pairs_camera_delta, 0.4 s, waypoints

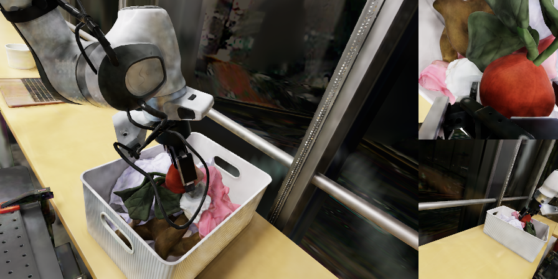R -58 88 570, 13 83 54, -40 -45 80, 85. Camera 538, 22 -85 -48

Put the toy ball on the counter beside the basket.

position x=+0 y=-2 z=-1 rotation rx=+0.1 ry=+0.1 rz=-0.3 grip=-53
